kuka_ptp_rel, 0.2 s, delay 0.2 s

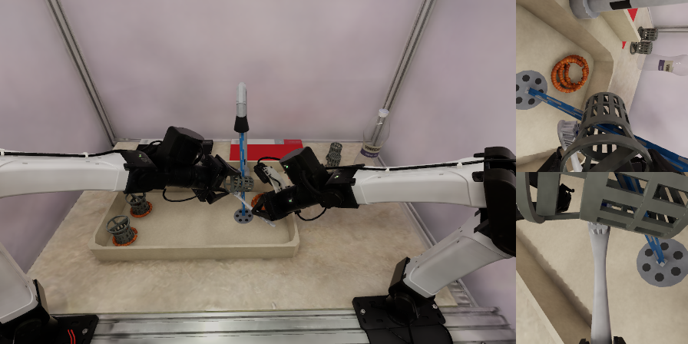R joints 50 80 48 -11 -12 22, 222 -77 132, 30 69 -66, 62 -67 -41, 12. L joints -53 98 70 -7 5 -86, 285 -8 177, 42 -70 -58, 29 -50 82, 58. Camera -199 -35 638, 75 -7 -66, -7 -100 2

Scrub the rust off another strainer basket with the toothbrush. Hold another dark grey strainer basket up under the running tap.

R: PTP_REL {A1 -0.04, A2 -0.13, A3 -0.17, A4 0.07, A5 0.04, A6 4.93}
R: GRIP(0.0)
L: GRIP(17.4)
